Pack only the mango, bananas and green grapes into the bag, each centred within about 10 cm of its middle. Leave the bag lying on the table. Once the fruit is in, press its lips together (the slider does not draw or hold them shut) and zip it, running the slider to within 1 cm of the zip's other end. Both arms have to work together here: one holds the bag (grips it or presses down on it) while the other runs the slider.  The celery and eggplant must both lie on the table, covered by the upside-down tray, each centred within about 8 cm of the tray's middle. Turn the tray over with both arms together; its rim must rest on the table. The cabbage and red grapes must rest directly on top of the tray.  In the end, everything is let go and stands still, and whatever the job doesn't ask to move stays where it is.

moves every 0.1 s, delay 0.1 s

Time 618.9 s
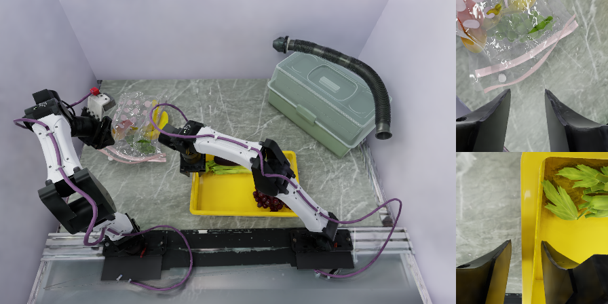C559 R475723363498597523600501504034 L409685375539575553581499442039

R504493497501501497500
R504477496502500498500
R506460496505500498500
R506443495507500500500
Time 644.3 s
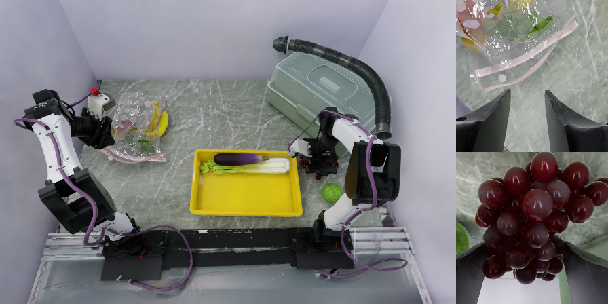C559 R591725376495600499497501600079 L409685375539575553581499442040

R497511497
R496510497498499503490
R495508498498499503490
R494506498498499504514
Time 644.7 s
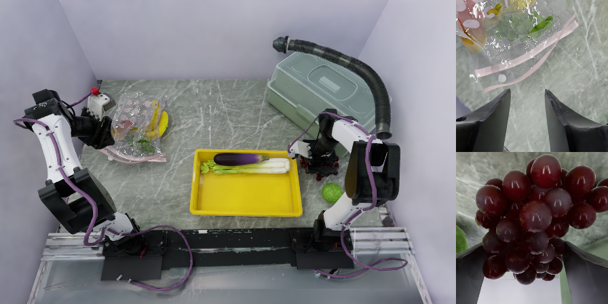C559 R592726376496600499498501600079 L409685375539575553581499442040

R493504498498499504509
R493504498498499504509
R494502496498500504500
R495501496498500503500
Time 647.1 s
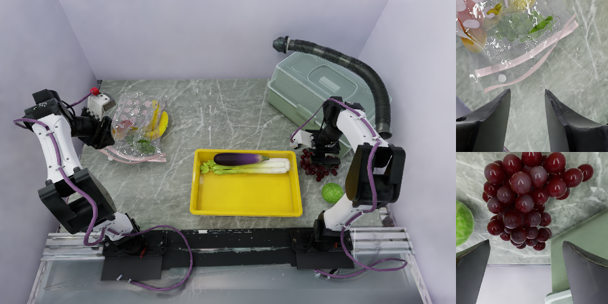C559 R589709378493600501496499600063 L409685375539575553581499442040

R456471490504500502500
R452484491506502502500
R466489495506504502500
R466493497507505503500
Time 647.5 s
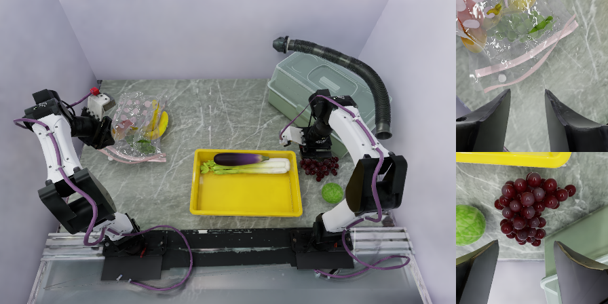C559 R577703376492600503491496600062 L409685375539575553581499442040

R464496498508506503500
R455497499509505503500
R463497502509504503500
R466496505510506503500
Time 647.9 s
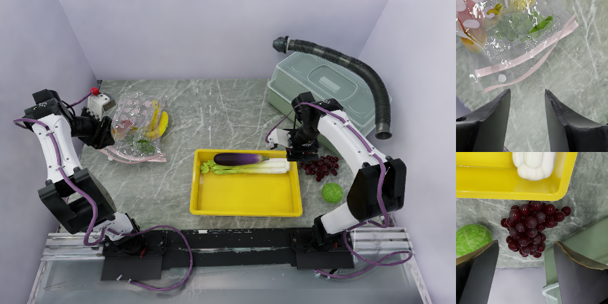C559 R566702373490599507490492599062 L409685375539575553581499442040

R465496506510507502500
R456495505512505502500
R464496505510504502500
R465495507511506503500
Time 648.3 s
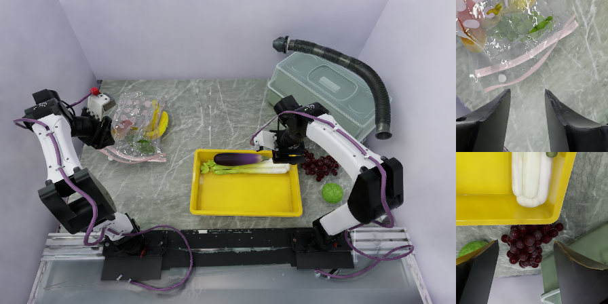C559 R553701372488599513489486598062 L409685375539575553581499442040

R464495509511507504500
R454495509513506504500
R461495509511504504500
R460494512511505504500
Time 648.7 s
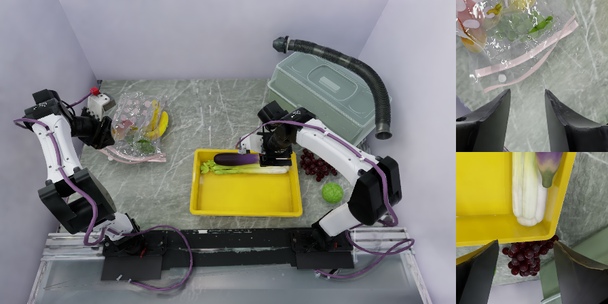C559 R543702370487598518490481598062 L409685375539575553581499442040

R458491514512506505500
R448489514514505505500
R455489514513505506500
R458489515513506506500
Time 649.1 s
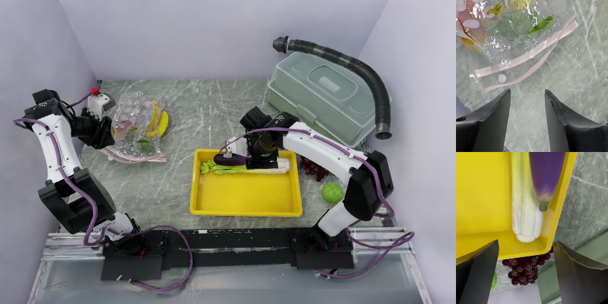C559 R534702369487597522490476597062 L409685375539575553581499442040

R463488515512506506500
R461487514513505506500
R462488512512504507500
R467489512511504506500
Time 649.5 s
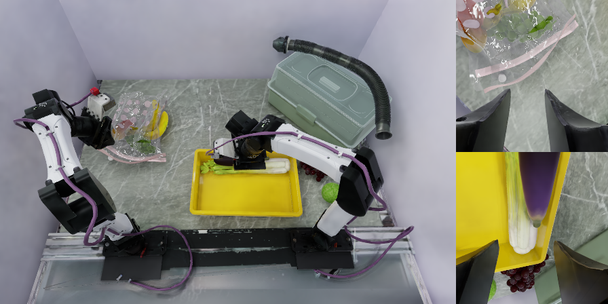C559 R525702369487595528491471595062 L409685375539575553581499442040

R474489513510505506500
R475489513509504506500
R477489512509504506500
R477488511508503506500
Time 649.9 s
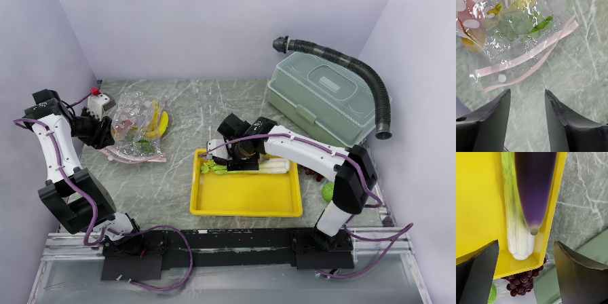C559 R520701370487594531492467594062 L409685375539575553581499442040

R476488511508503506500
R476489511508503506500
R477490511508503506500
R480490510508503506500
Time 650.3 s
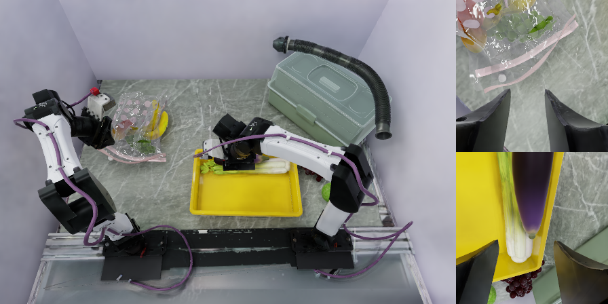C559 R517701370486593533492466594062 L409685375539575553581499442040

R483489510507503506500
R485489511507503506500
R485489511507503506500
R486490510507503506500
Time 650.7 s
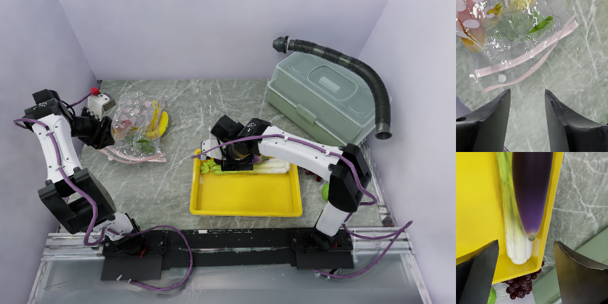C559 R517701370486593533492465593062 L409685375539575553581499442040

R486490510507503506500
R487491509506502506500
R490493507504502504500
R495496504502501502500
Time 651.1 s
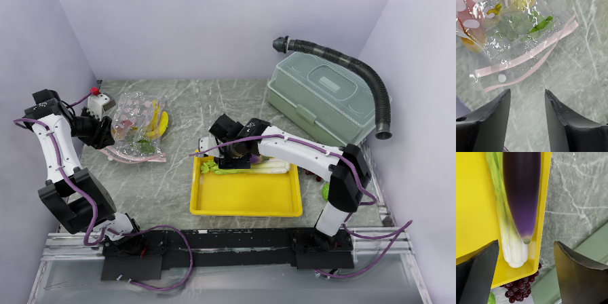C559 R513699372482591539496460592062 L409685375539575553581499442040

R498499501
hold
R502502498
R502502499
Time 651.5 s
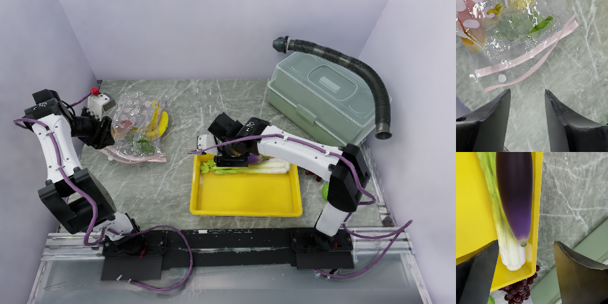C559 R512698373482590540497459591062 L409685375539575553581499442040

R502502499
R502502499
R502502499
R502502499
R502502499
R502502499
R502502499
R502502499
R502501499
R502501499
R502502499
R502501499
R499512501499499499500
R496523504499498499500
R495534506499497500500
R492538509500497501500
R491535510501497502500
R490528513502498504500
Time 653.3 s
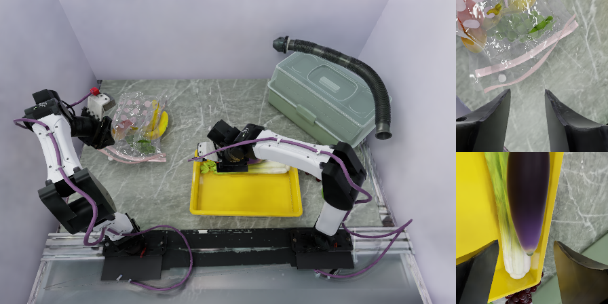C559 R513708372484592537493462592062 L409685375539575553581499442040

R491517512503499504500
R492515511502499504500
R493514510502500504500
R495516509502500503500
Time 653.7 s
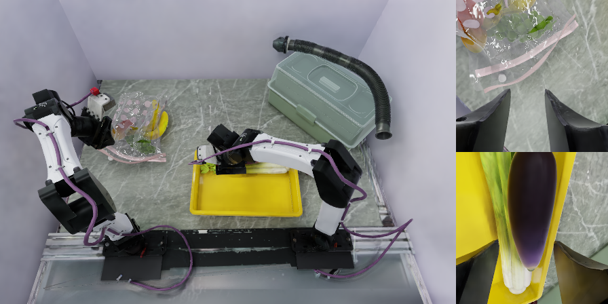C559 R511714374483591537492461592062 L409685375539575553581499442040

R497515507
R496512507
R496509507
R496509507
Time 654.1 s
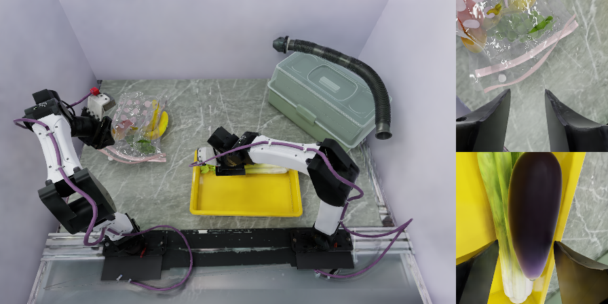C559 R511718375482591538492461592062 L409685375539575553581499442040

R498511506
R498512506
R499510506
R498506505
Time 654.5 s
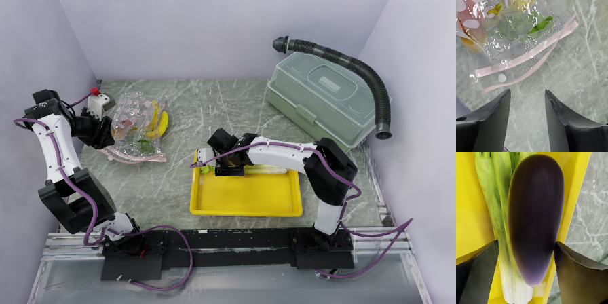C559 R510720376482591538493460591062 L409685375539575553581499442040

R499505504
R499505504500500501460
R499505504500500501460
R500506503500500501460
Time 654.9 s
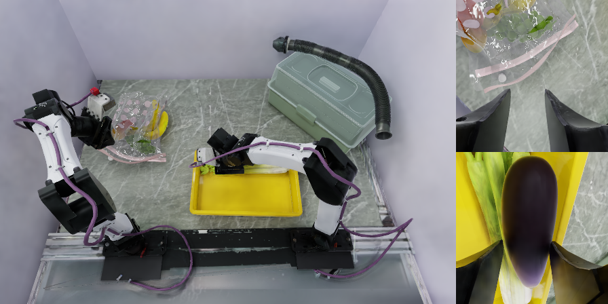C559 R510720377481590539493459591045 L409685375539575553581499442040

R501505501499500500460
R501503500499500500460
R501502500499500500460
R501502500
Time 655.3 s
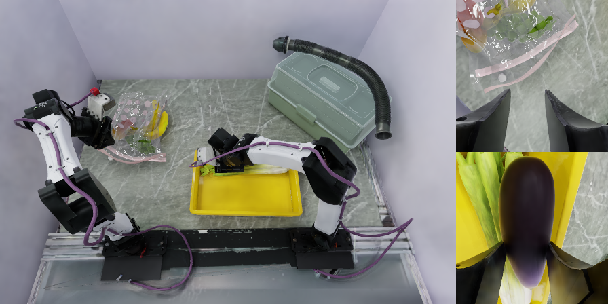C559 R510721377481590539493459591045 L409685375539575553581499442040

R501502500
R501502500
R501502499
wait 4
R501487499
R501472500
R496456512
R491441524500499500490
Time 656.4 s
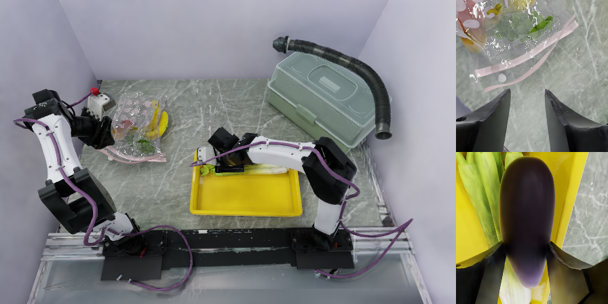C559 R511720377482591536492462592045 L409685375539575553581499442040

R482446538502498502490
R481461545503497502490
R483478543502497501490
R488488527500497500490
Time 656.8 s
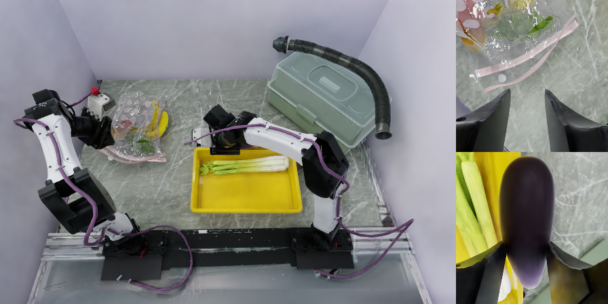C559 R505710390480591538493460592045 L409685375539575553581499442040

R485485528501496501490
R482479532502496503490
R476475542504496504490
R482478535504497504490
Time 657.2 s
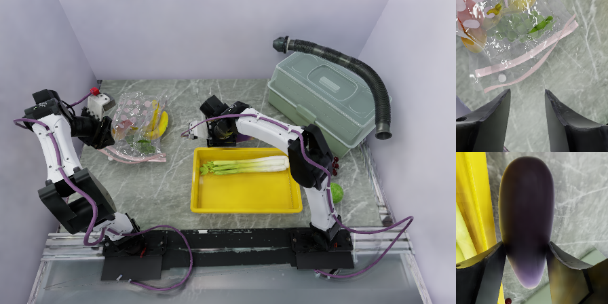C559 R501711400480591535490462592045 L409685375539575553581499442040

R485481532503497503490
R484482531502497502490
R477479540503496504490
R483479532503497504490
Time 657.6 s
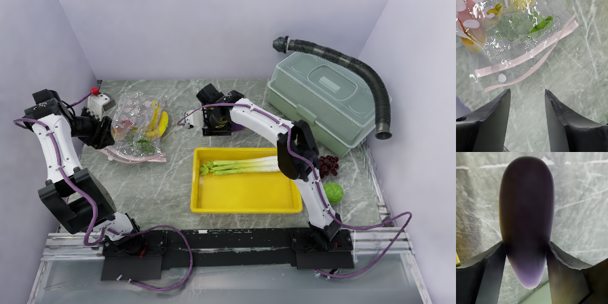C559 R495711411478591536489461591045 L409685375539575553581499442040

R488491526502498502490
R490500521501498501490
R484503526502497502490
R487514519502498503490
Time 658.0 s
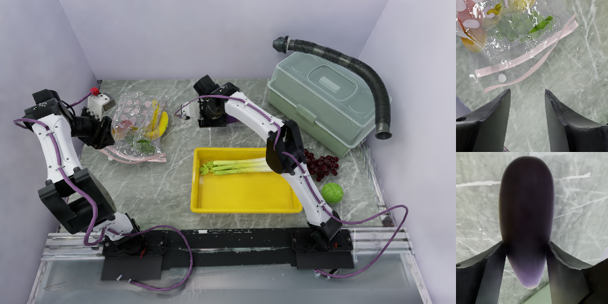C559 R491716420477591535487461591045 L409685375539575553581499442040

R494517510502498502490
R498513501
R492497505505499505490
R488488507507499507490
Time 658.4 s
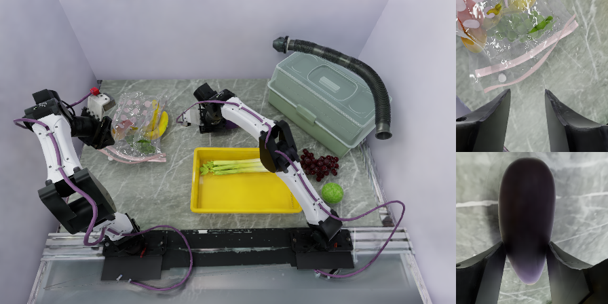C559 R493728421481593531485466593045 L409685375539575553581499442040

R487493507506499507490
R488497506506499506490
R488498506505499506490
R488501506504499505490
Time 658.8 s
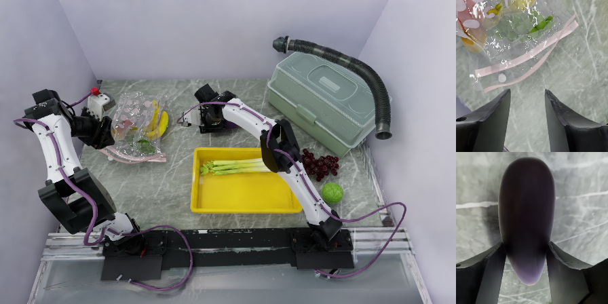C559 R493728421479592534486463592045 L409685375539575553581499442040

R488504505503499505490
R489507504503499504490
R490510503502499504490
R490512502502499503490
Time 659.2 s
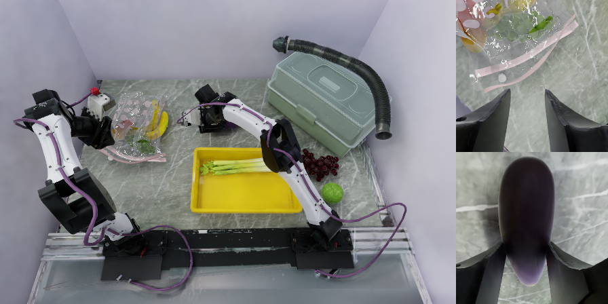C559 R492728422477591536486461591045 L409685375539575553581499442040

R490512502501499503490
R491512501
R492512500500499502522
R492512499499499502522
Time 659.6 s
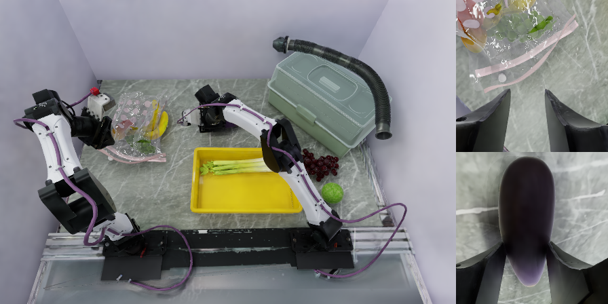C559 R492728423477590537487459590045 L409685375539575553581499442040

R493512498499499502521
R494506498
R494506498
R494506497
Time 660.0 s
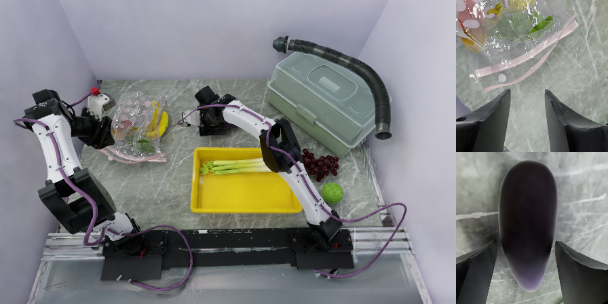C559 R491729423476590537486459590065 L409685375539575553581499442040

R494506498
R494506498
R494506498
R494506497
R494506497
R494506498
R494506497
R494506497
R494506498
R494506498
R494506498
R495492497
R495477497
R496458495
R497439494
R506427483499501502494
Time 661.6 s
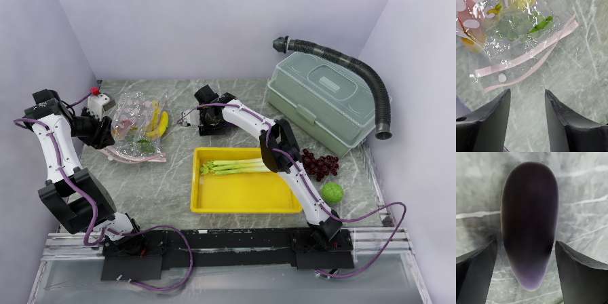C559 R491726422476591535485461591065 L409685375539575553581499442040

R516426470498502502494
R526446456495502500500
R530449451496503501500
R526450454499504504500
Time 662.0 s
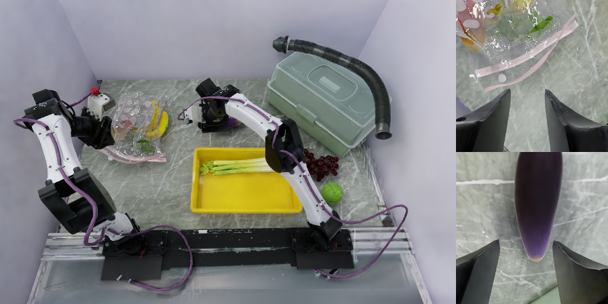C559 R496719415480594529484468593060 L409685375539575553581499442040

R515454468502504506500
R510459472503504508500
R508464471503503508500
R514468462501503506500
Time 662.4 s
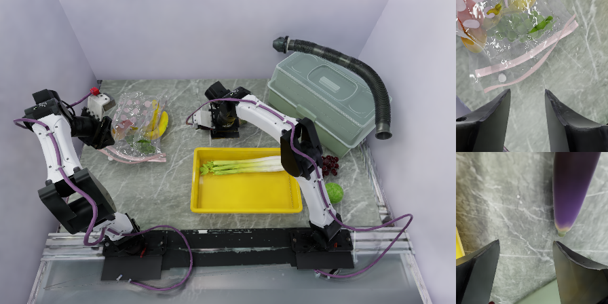C559 R507715403482595524486474595060 L409685375539575553581499442040

R508464470502502507500
R506461470503502508500
R507463469503503508500
R515469460501503506500
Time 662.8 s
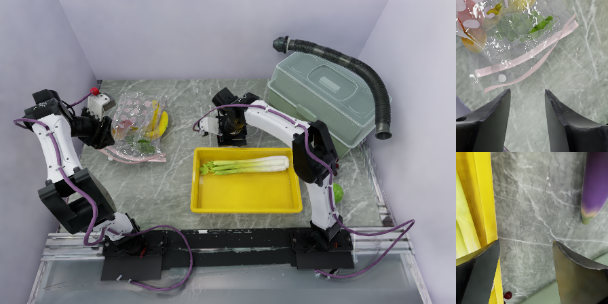C559 R513713394482596521488477597060 L409685375539575553581499442040

R510469467502502506500
R508469469502502506500
R507471472502502506500
R510475470501503505500
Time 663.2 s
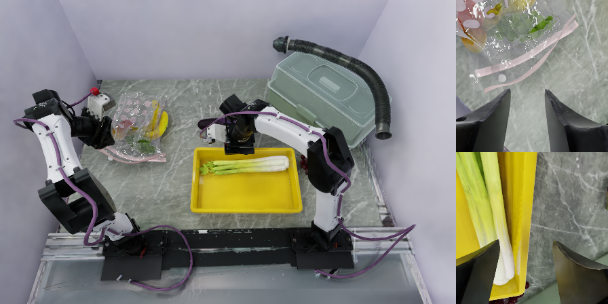C559 R518710385482597519489479597060 L409685375539575553581499442040

R509475472501502505500
R507475476501502505500
R503476482501502504500
R503479484501502504500
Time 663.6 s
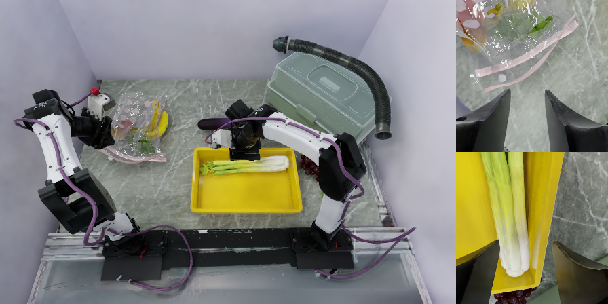C559 R522709379481597517491481598060 L409685375539575553581499442040

R503480484501502503500
R504481483501501503500
R503479483501501503500
R503478484502501503500
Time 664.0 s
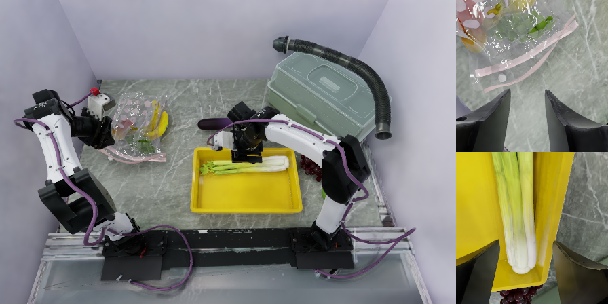C559 R524709376481597516491482598060 L409685375539575553581499442040

R503480484501501503500
R503481485501501503500
R502481487501501503500
R501481489502501503500
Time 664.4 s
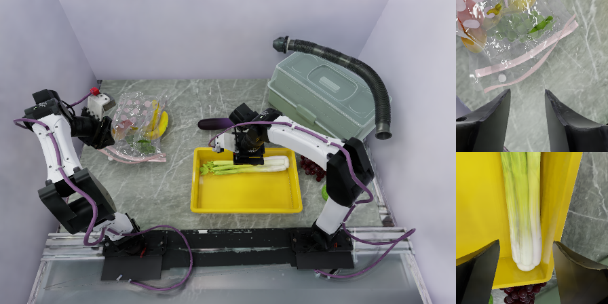C559 R525708374481597515492483598060 L409685375539575553581499442040

R500481491502501503500
R499481492502501503500
R499481492502501503500
R499481492502501503500
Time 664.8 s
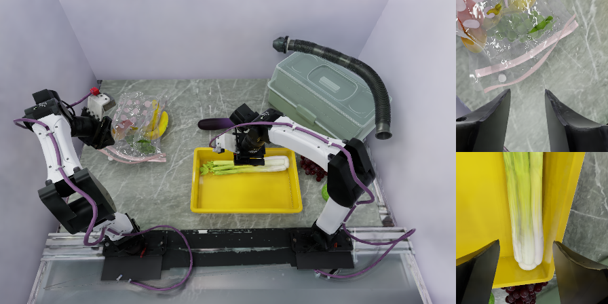C559 R525708373481597515492483598060 L409685375539575553581499442040

R499482494502501503500
R499487497502501502500
R498494500
R498498502
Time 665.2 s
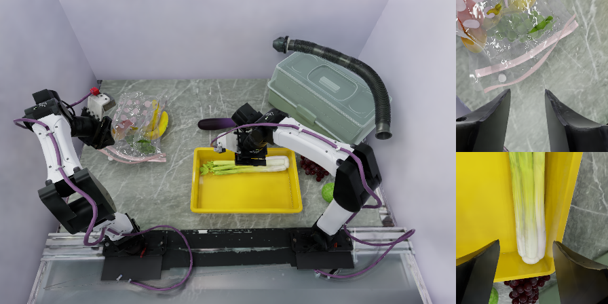C559 R526704371479596517493482598060 L409685375539575553581499442040

R497499503
R497499504
R497499504
R498500503
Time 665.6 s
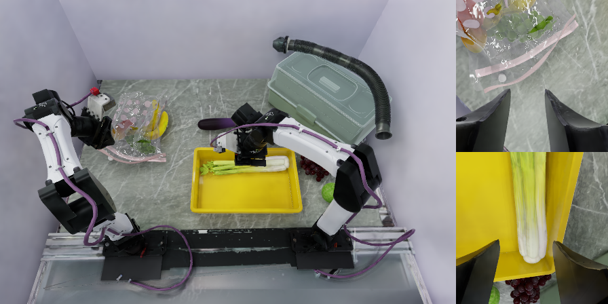C559 R525703371479596517493482598060 L409685375539575553581499442040

R499502502
R500503502
R500503502
R500502502
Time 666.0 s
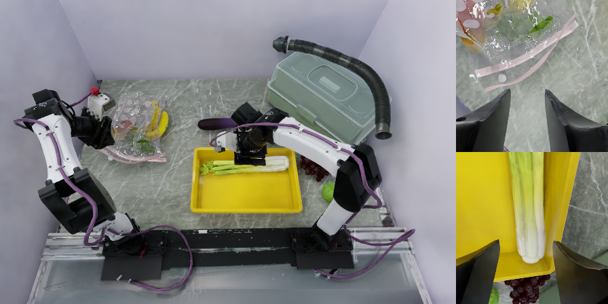C559 R525703371479596517493481598060 L409685375539575553581499442040

R500501502
hold
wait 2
R506511505500496501500
R514523509500493501500
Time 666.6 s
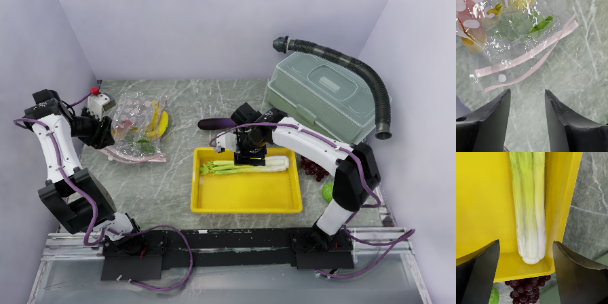C559 R525704371479596517493481598060 L409685375539575553581499442040

R519536511500491500500
R524544510499490499500
R515541507500491501500
R505538506500493503500
